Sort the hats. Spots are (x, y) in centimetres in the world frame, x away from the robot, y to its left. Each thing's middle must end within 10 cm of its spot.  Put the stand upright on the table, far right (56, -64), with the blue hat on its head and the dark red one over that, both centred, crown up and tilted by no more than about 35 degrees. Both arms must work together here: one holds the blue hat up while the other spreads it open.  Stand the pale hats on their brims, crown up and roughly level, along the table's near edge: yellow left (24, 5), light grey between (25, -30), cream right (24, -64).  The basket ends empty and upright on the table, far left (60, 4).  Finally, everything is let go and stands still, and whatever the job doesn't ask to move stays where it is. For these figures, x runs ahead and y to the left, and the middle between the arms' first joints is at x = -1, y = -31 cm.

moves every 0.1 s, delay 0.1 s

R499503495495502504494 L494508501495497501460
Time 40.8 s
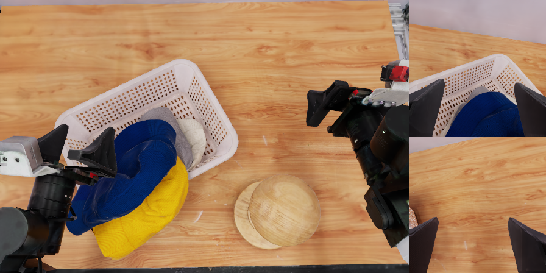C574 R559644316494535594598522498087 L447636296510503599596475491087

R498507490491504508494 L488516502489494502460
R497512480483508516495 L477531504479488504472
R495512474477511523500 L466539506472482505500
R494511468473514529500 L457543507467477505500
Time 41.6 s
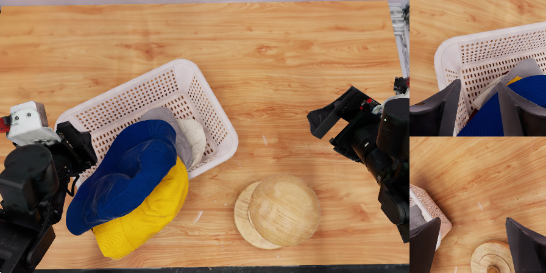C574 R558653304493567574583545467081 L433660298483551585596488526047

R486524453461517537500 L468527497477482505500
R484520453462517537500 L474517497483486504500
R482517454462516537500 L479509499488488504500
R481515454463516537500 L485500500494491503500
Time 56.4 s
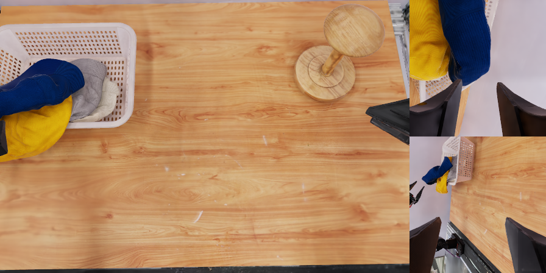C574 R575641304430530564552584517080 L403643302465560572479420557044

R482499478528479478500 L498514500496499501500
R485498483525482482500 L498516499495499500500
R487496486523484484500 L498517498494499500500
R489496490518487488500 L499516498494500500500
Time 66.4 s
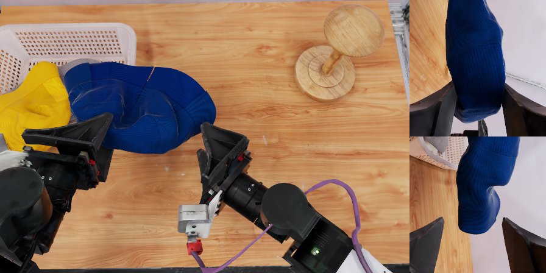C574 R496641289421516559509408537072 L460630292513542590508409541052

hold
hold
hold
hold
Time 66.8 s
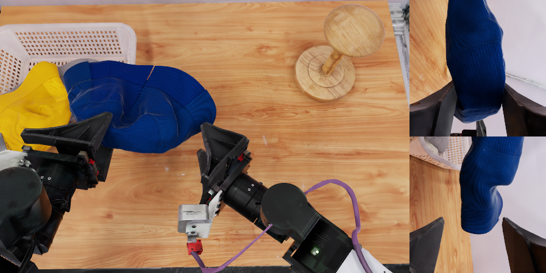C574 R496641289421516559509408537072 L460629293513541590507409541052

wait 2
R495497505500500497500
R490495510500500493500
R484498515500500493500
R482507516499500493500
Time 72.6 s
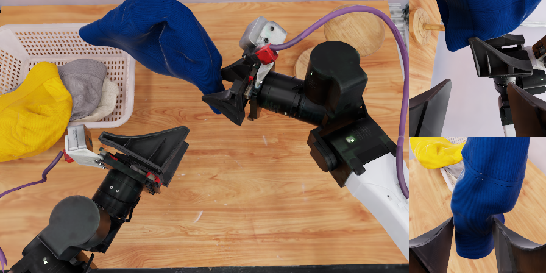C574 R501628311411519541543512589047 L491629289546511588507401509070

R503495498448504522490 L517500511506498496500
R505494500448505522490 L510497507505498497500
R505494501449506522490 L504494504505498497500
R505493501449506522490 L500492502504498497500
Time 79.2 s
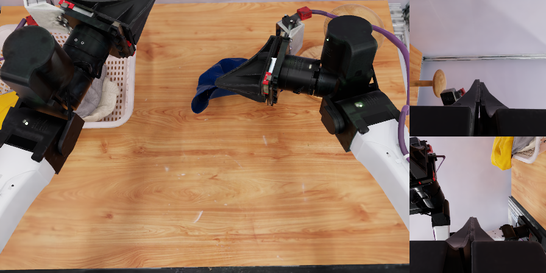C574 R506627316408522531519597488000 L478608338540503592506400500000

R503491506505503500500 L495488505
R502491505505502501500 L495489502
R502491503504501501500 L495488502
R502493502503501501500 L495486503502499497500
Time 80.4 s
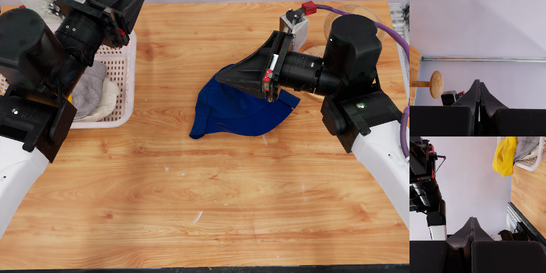C574 R506625317408519535518598493000 L476605341540504591505400502000

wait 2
R511501497498502498540 L503508490499499501540
R523502493498504497540 L505516481498498501540
R546503486496508494540 L509532464496495501540
R563507479494511491534 L512538448495493501512
R574515474491514489530 L514535435496491501508
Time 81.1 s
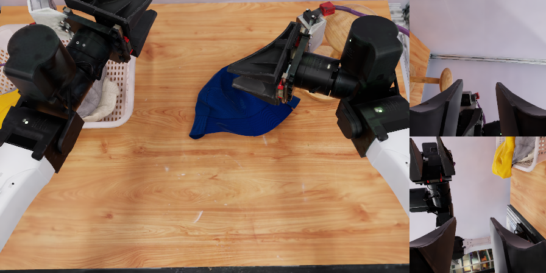C574 R515622316411521541519598492048 L478616336539512591507401510044

R578522472489516487518 L511529433498489500500
R577537473484519486500 L507533437498486500500
R576547477481522486500 L505540441497484500500
R568556482478523487500 L505547451496484500500
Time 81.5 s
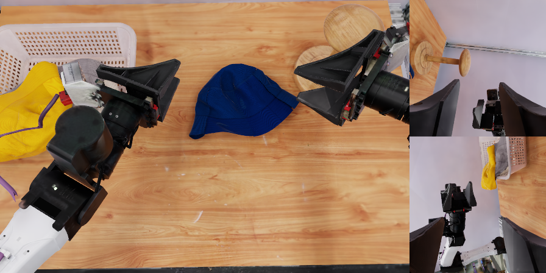C574 R541621311425531558527595484072 L487629314535518592509402516049

R562559485478524488500 L504550459496484500500
R551554488480521489500 L503548470498484500500
R543548489482519490500 L503546476499484499500
R532538492486514492500 L505544483499485499500
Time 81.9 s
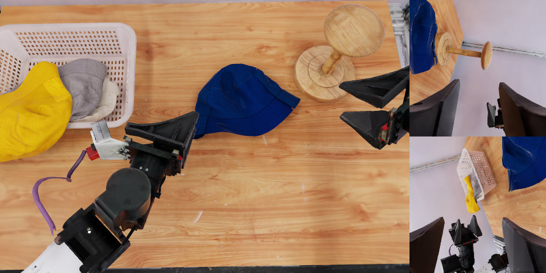C574 R561633308446548569530588462072 L493645299527524593510403523049

R525533493488511494500 L507548486499486499500
R515526494490506496500 L507548487499486500500
R508522494492503498500 L507548485499487499500
R503518495494501499500 L507546485499488499500
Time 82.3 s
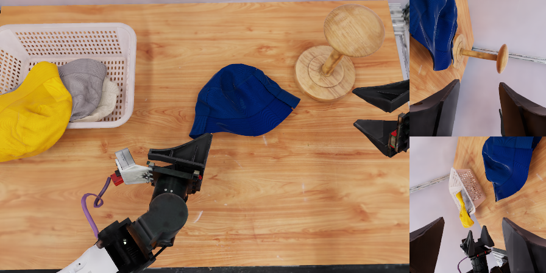C574 R568638308457556571530583453072 L500660294519527594509404526049

R501516495494500500500 L506546484500488499500
R500515495495500500500 L504543485500488499500
R500514496495500500500 L503540486500489500500
R500513496495500500500 L500529489500490499500
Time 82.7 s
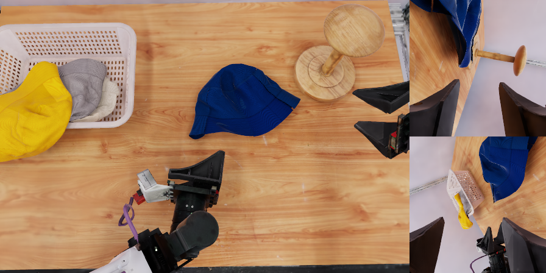C574 R569639307458557570531582452072 L506676289513530595508405529049

R500509497497499500500 L498518493501491499500
R500506499 L497506497502493498500
R500504500 L497498499502494498500
R500503501 L496496500502495500500
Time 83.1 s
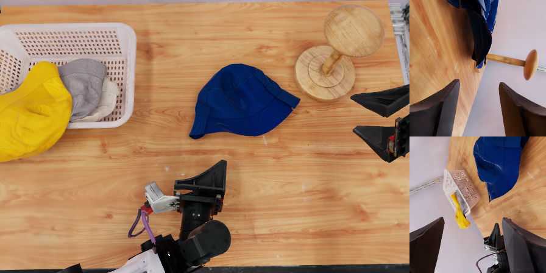C574 R569641306458559569531581450072 L507683286509531595506405531049

R500502501 L496497499502496501500
R500502501 L496499499502497502500
L496500498501497503500
L496500498501498502500
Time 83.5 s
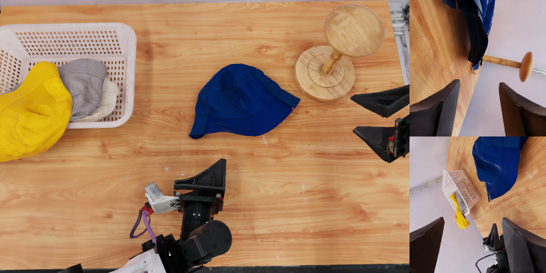C574 R569642306458559569531580450072 L507682287507530595503405530049

L497501498
L497502499
R499498500 L498502500
R499498500 L499502499
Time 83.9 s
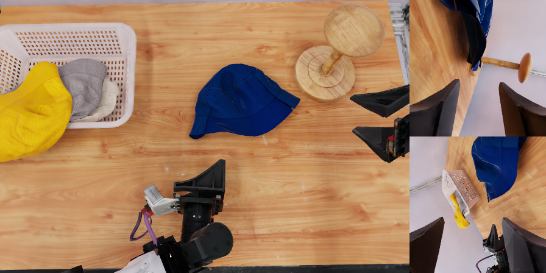C574 R569642306458560568531580449072 L506682286506529596503404529049

R499498500 L499502499
L499502499
hold
hold
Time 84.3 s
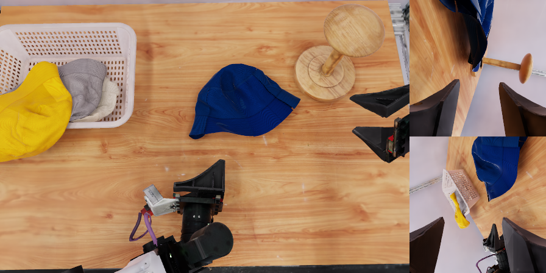C574 R569642306458560568531580449072 L506682286505529596504404529049

L500500500500502507484
L500499501501504513484
L502497503501508524489
L503493505502511533500
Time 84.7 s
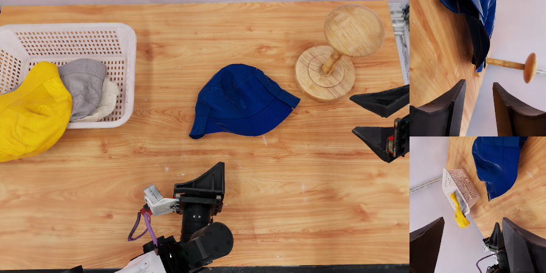C574 R569642306457559568531580449072 L505683286505530595511405529034

L505488507503515540500
L506483509503517544500
L505484511503517548500
L504487511503518550500
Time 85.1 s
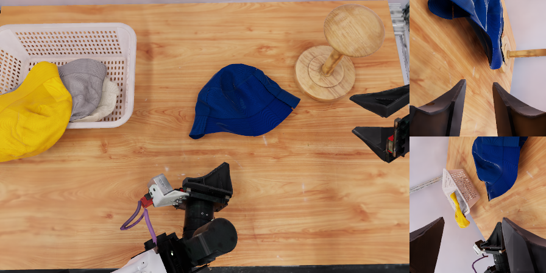C574 R569642306457559568531580449072 L506682287505531595547415525034

L503489510503518552500
L500491509503519553500
L499489509503519552500
L499489510503518552500
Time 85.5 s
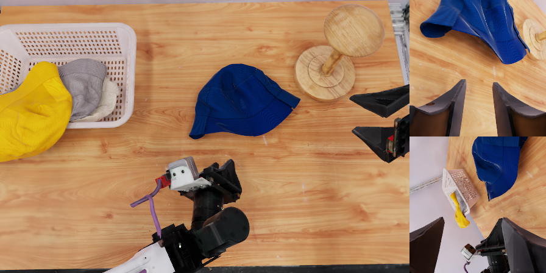C574 R569642306457559568531580449072 L507679289505532594583446514034

L499490510503518550500
L499492510503517548500
L498499510502517545500
L498505509501516543500
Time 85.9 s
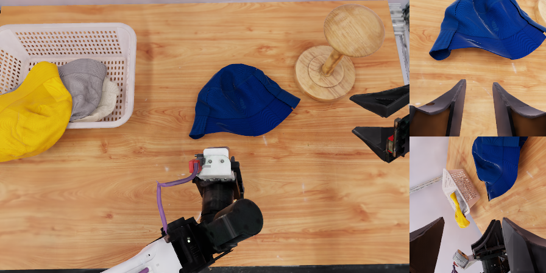C574 R569642306457559568531580449072 L508674291506532594599487498034

L499507509501515539500
L501505510501514535500
L502503510501514531500
L503502510501514528500
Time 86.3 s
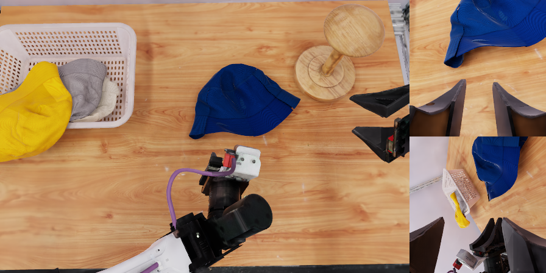C574 R569642306457559568531580449072 L508675292506535594596524485034

L503501510502514527500
L503501511502513526500
L504501512502513526500
L505500512502513525500
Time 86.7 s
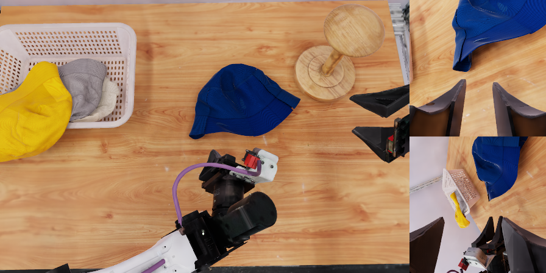C574 R569642306457559568531580449072 L508676294507536593584548475034

L505500512502513526500
L505500512502513526500
L505500512502513525500
L505501511501513525500
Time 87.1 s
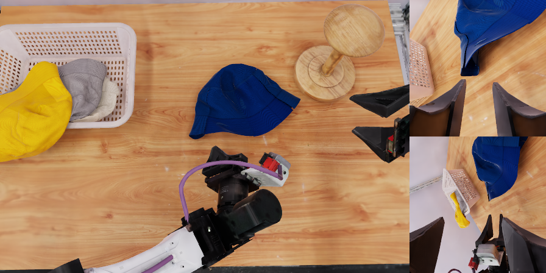C574 R569642306457559568531580449072 L509677295509537592566567467034

L504501511501513525500
L505500512502513525500
L505500512502513525500
L505501512502513525500
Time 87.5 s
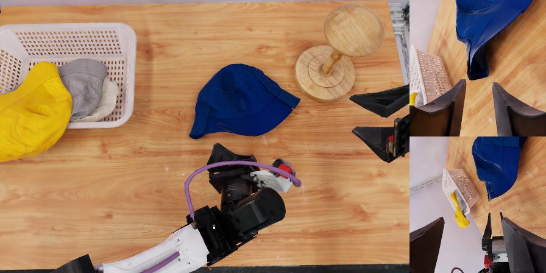C574 R569642306457559568531580449072 L510678296510539591543581461034

L505501512502513525500
L505500512502513525500
L505500512501512524500
L506500512501512523500
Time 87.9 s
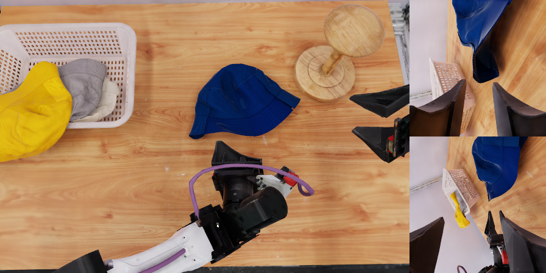C574 R569642306457559568531580449072 L510679298510541591517589458034

L505499511501510519500
L504500510501508515500
L504500509500506509500
L504499509500504505500
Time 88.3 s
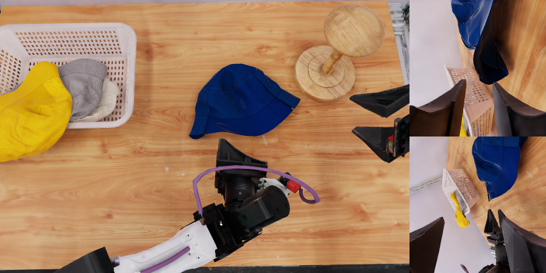C574 R569642306457559568531580449072 L511679298510543590496590458034

L504498508
L504498508
L504498508
L504499508
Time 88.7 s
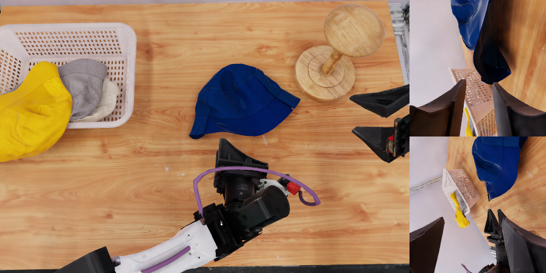C574 R569642306457559568531580449072 L511679299510543590491590458034

L503499507
L502500505
L502500502
L502499501
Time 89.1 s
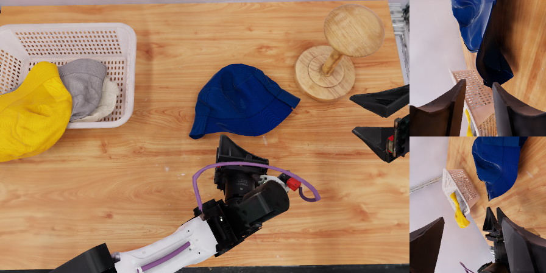C574 R569642306457559568531580449072 L512679301510544589491590457034

L502499500
L501499500
hold
hold
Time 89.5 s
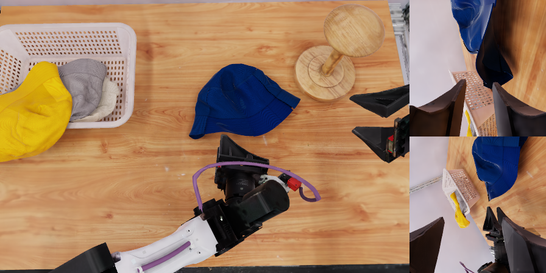C574 R569642306457559568531580449072 L512679301511544589491590457034

hold
hold
hold
L500503506
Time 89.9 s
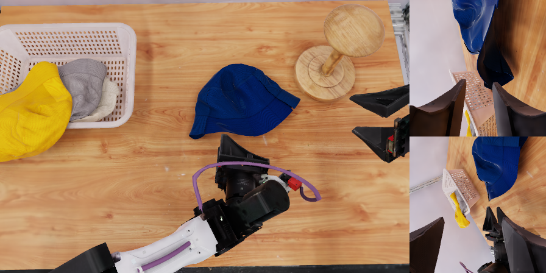C574 R569642306457559568531580449072 L512679301511543590492590458034

L501506513
L501509519
L502510523
L503509523
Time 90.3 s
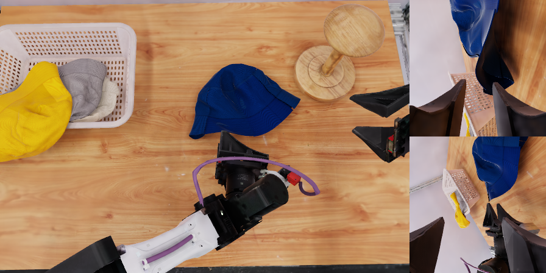C574 R569642306457559568531580449072 L512681304510543590492590457034

L505508522
L505506520
L505505517
L504502511
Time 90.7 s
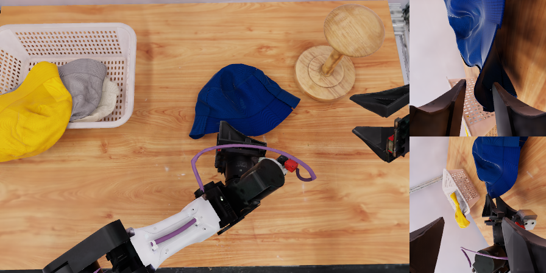C574 R569642306457559568531580449072 L512685311510543590492590457034

L504500506
L503498502
L503498501
L502498501
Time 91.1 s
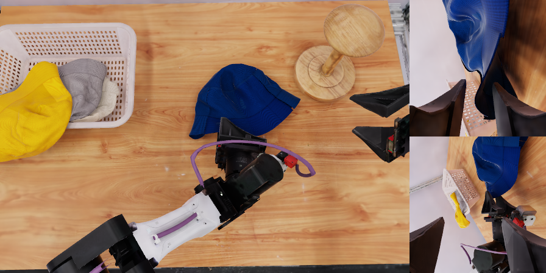C574 R569642306457559568531580449072 L512685313510543590492590457034

L502498501
L502499501
hold
hold
hold
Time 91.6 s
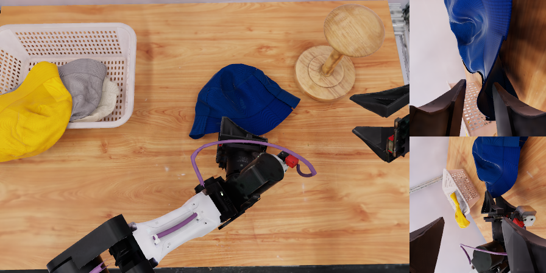C574 R569642306457559568531580449072 L513685313511543590492590458034

L499501500500500500466
L499501500500500500466
L499501500500500500479
hold
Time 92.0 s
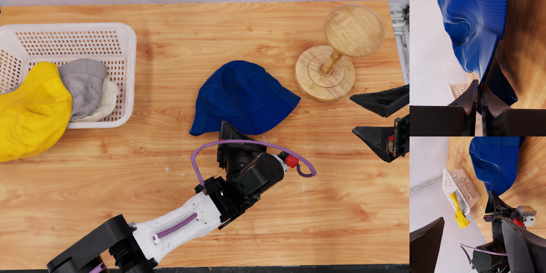C574 R569642306457559568531580449072 L513685313511543589492590458004

hold
hold
hold
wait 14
L499488500
